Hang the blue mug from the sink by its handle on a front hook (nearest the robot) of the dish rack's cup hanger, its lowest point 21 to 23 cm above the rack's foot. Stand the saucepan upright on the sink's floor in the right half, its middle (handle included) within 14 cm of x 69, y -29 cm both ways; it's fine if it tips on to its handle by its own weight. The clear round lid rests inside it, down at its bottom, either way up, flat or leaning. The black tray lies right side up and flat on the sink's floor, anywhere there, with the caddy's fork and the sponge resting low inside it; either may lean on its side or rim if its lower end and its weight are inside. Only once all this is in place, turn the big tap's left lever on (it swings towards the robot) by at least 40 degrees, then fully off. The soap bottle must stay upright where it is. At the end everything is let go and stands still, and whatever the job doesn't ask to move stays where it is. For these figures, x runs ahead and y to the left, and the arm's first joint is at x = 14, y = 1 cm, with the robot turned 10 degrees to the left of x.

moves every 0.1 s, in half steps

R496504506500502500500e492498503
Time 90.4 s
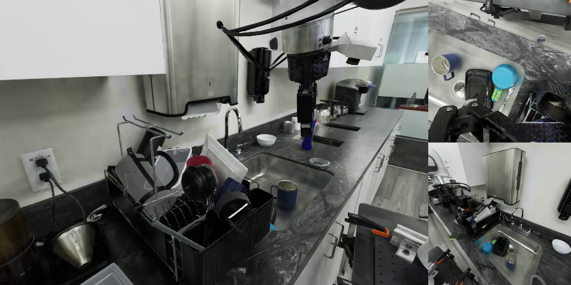C520 R555537369522596517459525412087e649442315

R486516527496510504500e473492512
R472534562495524508500e444484528
R459558605491538513500e409478550
R455584647487554517500e379474580
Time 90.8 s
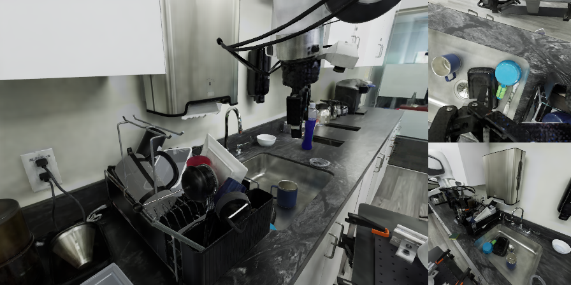C520 R553541378519597514449522417087e643441318

R458608687483568519500e357478615
R474630720483578521500e347490650
R502652746485586523500e353508680
R504616680489564515500e395514643
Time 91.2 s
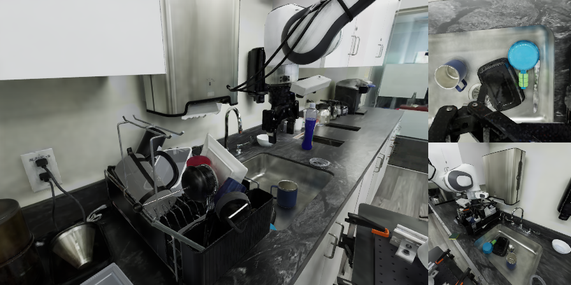C520 R554559409511599502421510440087e626439335

R532628684493568512500e410530654
R559640693497576514500e428546663
R602660712501586516500e448564682
R585626661499564510500e467554642
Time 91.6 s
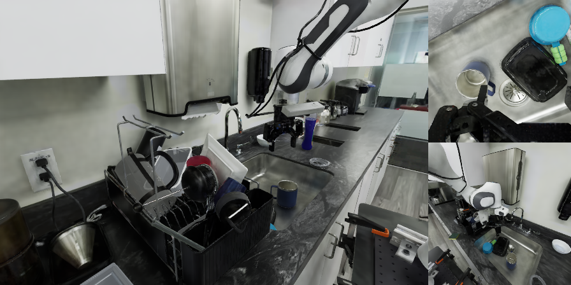C520 R564577433505600499405505469087e617443354

R604634648501562508500e483566643
R607630631503562508500e497572634
R620630622505562508500e508574626
R621618604504554506500e515572611
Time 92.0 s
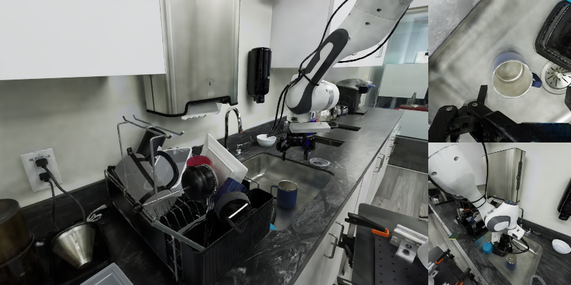C520 R584597452502600498400502499087e616452374

R589588576504540504500e513556581
R541550549504524504500e505536548
R502518530504514504500
R485498521502508502500
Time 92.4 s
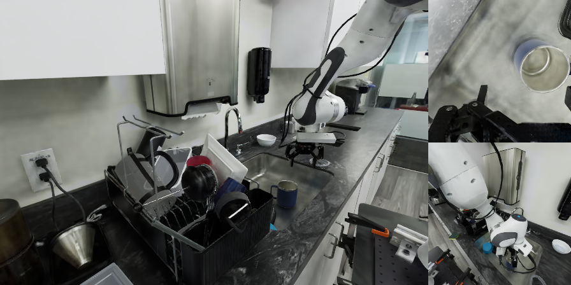C520 R597609460501600499401501514087e618459384

R485492515502506502500
R489494513
R493496510
R495498508
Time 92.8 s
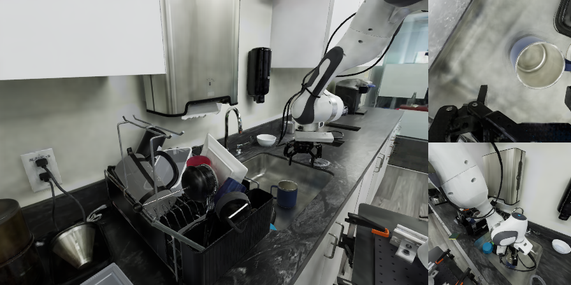C520 R595608461500600500401500516087e618459384

R498498506
hold
hold
hold
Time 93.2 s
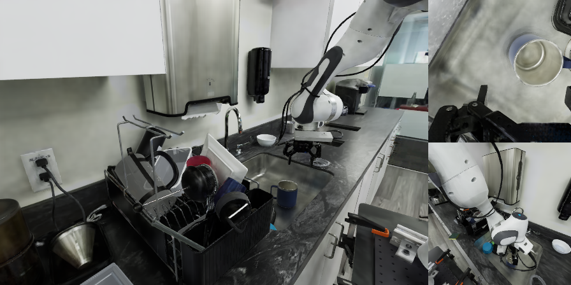C520 R595608462500600500401500517087e617459384

hold
hold
hold
hold
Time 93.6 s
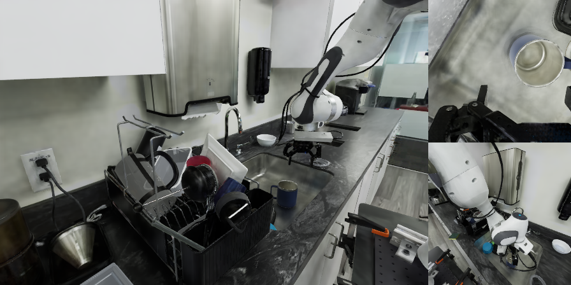C520 R595608462500600500401500517087e617459384

hold
R502528498500500500478
R504558496500500500478
R504584496502498500460
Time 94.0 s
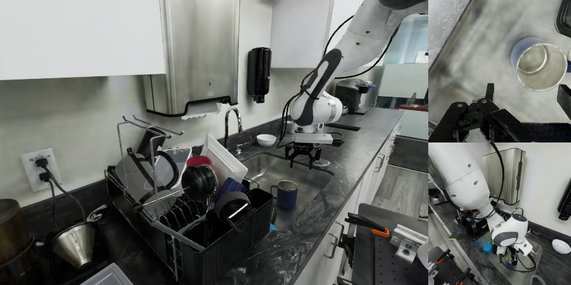C520 R596610461500600498401501517074e617460385

R502600500504498502470
R500580504504498502480
R501572508504498502484
R499560512504498502494
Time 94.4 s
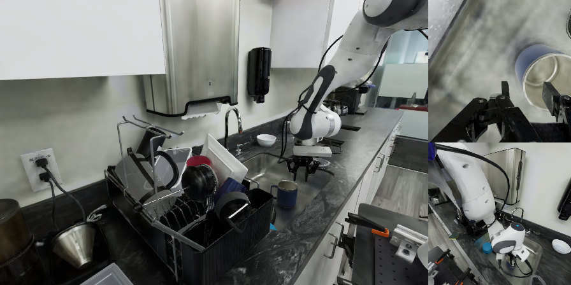C520 R596624459501600498401501517040e615468392

R499552514506498502494
R499542512
R499536512
R499530510
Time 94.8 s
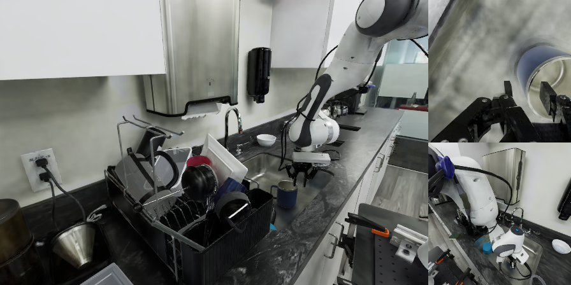C520 R596630459501600498401501517037e614472395

R497526510
R497524510
R497522510
R497522510
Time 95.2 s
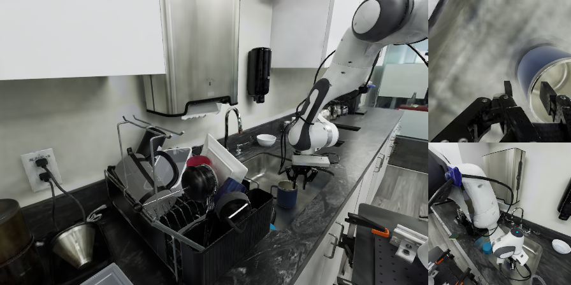C520 R596634460501600498401501517037e614475397

R499522508
R499518508
R499512508
R497506508
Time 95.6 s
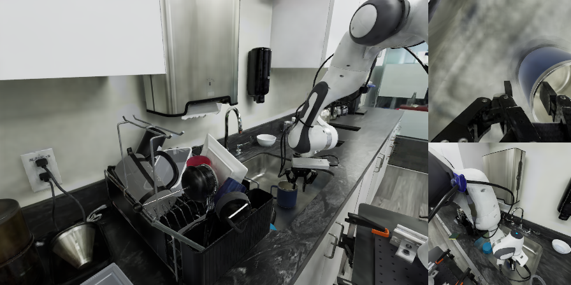C520 R596636460501600498401501517037e613477398

R497502508
R497500508
R498500504
hold
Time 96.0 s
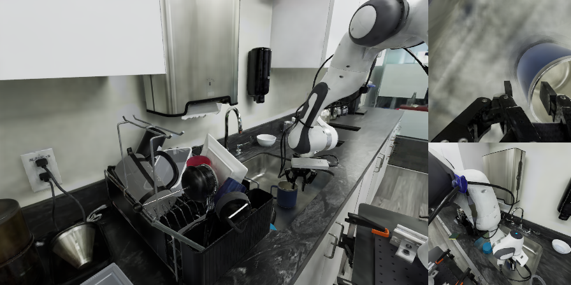C520 R596636461500600500401500517037e613477399

hold
hold
hold
R500498496
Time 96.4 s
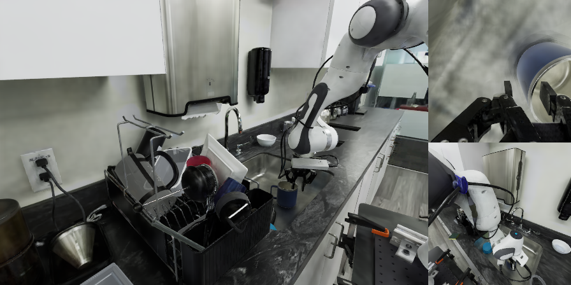C520 R596636461500600500401500517037e613478399

R500498496
R500498496
R500498496
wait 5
R502496500498500500462
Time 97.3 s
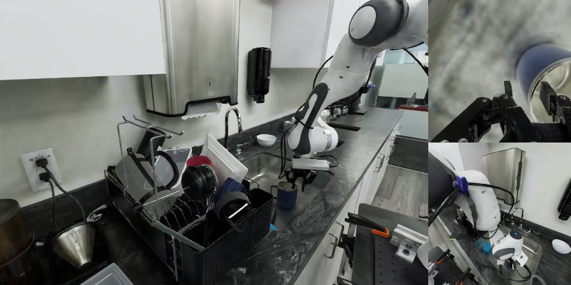C520 R596637461500600500401500516036e613478399

R502496500498500500462
R502496500498500500466
R502496500498500500476
R500496500498500500486
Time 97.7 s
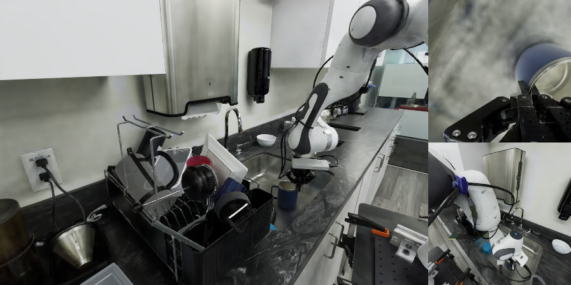C520 R596636461500600500401500516005e613477399

R502498500498500500495
R500498500500500500495
R500498500500500500495
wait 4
R500452500
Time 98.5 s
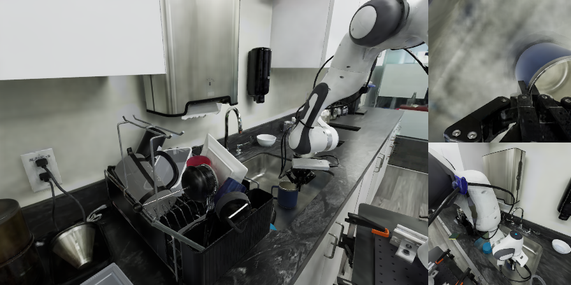C520 R596636461500600500401500516005e614476398

R500408498
R489370485500494500495
R480348469500486500495
R466348444500474500495
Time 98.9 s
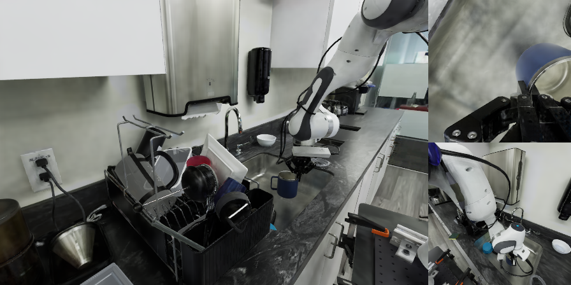C520 R594621460499600499401499512005e615467391

R457358425500466498495
R450372409502460498495
R448382403502458498495
R446386403502456498495
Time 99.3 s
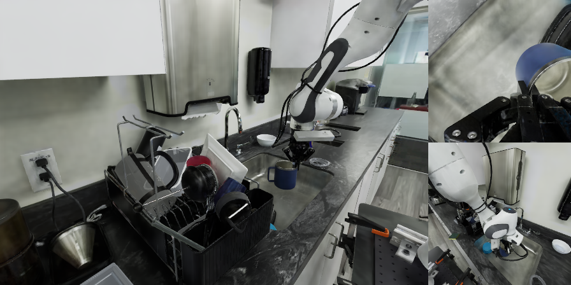C520 R585602449499600498400499492005e617453375

R448386405504454498495
R448386411504454498495
R448384413504454500495
R446386413504456500495
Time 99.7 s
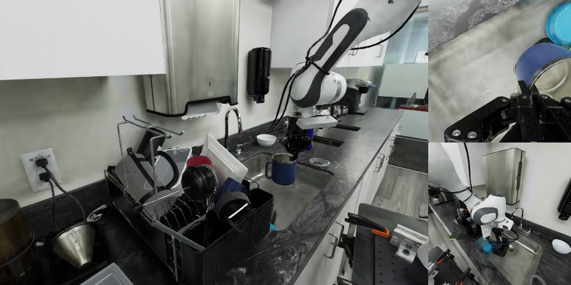C520 R576587435501600498405500468005e619444359

R442386414504458502495
R436388412502462506495
R432390410501466508495
R430394410499468510495
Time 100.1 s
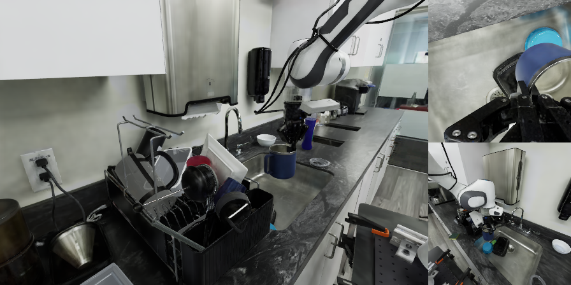C520 R568573423501600498413500451005e622440343

R428396408499472510495
R424400409497474512495
R422402407497478514495
R418406407495482516495
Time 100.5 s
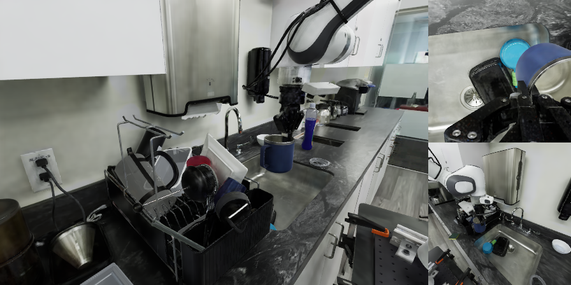C520 R557558407498600495422496438005e627439328

R416408407493484516495
R412408406491488517495
R408408408491490519495
R408416418491492517495
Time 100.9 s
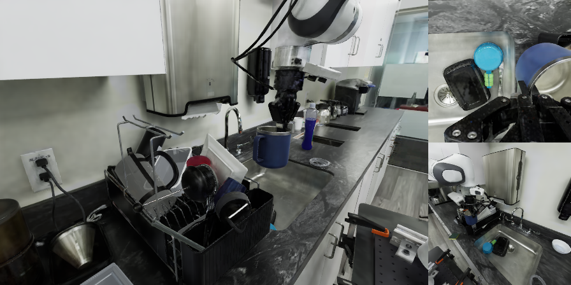C520 R547546391493599491427489432005e632440319

R413426429491494517495
R418436437491496515495
R416446439493500512495
R412452440493502510495
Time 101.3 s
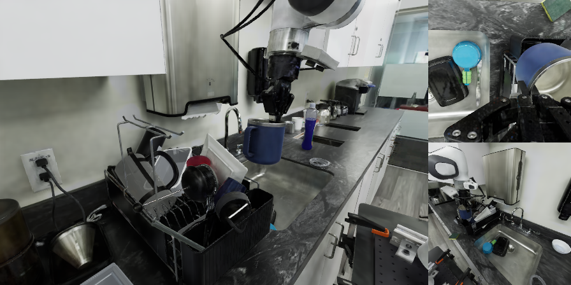C520 R538539380489599488432484429005e634440316

R406456438493504509495
R402462436494504506495
R398468438494506506495
R398476442492506507495
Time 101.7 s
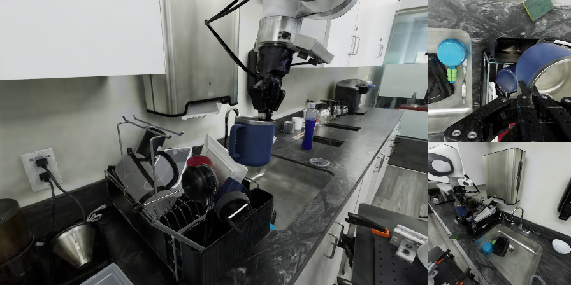C520 R529535370488599488433483427005e634440315

R413482460492508507495
R418486469492508507495
R420486477492508507495
R420486479494508506495
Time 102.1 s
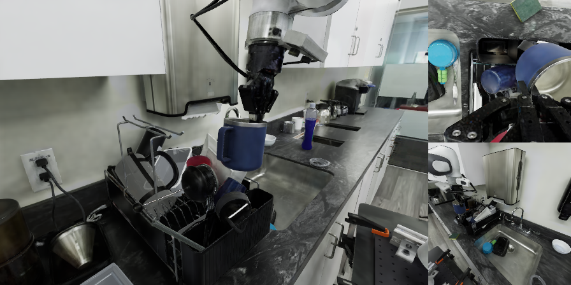C520 R523535364489598487434483427005e632440316

R422486479494508506495
R427488483494508506495
R433488488496508506495
R435488492497510508495
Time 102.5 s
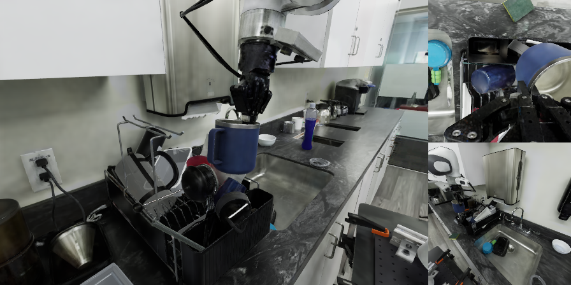C520 R519535361489598486434482427005e630440318

R437488494497510508495
R439488492496508506495
R441488492496508506495
R444488496496508506495
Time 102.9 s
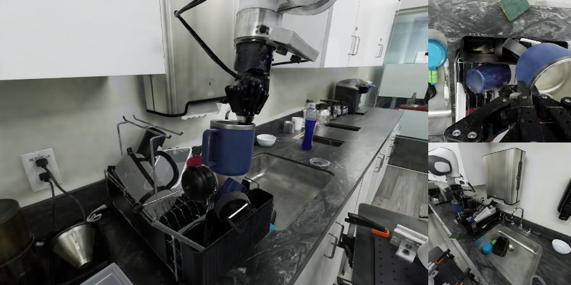C520 R516535359489598486433482428005e629440319

R450488499496508506495
R452488503498508506495
R454488505498508506495
R456488505498508506495
